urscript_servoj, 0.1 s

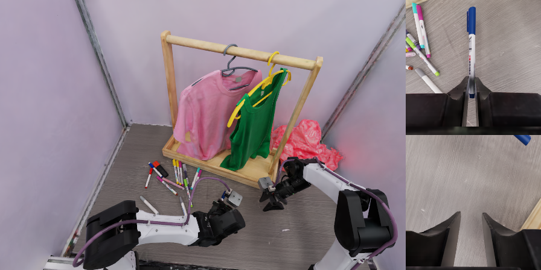R joints 6 101 68 -67 -49 -103, 266 -166 88, -21 73 -64, 96 27 -1, 32. L joints -69 92 50 -13 -42 -22, 220 23 76, 76 -15 -63, -41 -87 -29, 9. Camera -104 59 864, 68 4 -73, 7 -100 1
servoj([0.1064, 1.7704, 1.1921, -1.1711, -0.8549, -1.7905]) # right
rq_move(164) # right
servoj([-1.2088, 1.6028, 0.8660, -0.2322, -0.7251, -0.3857]) # left
rq_move(229) # left

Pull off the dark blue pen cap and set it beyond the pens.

servoj([0.1157, 1.7735, 1.1966, -1.1713, -0.8550, -1.7905]) # right
rq_move(165) # right
servoj([-1.3238, 1.5385, 0.8049, -0.1732, -0.7351, -0.2111]) # left
rq_move(255) # left
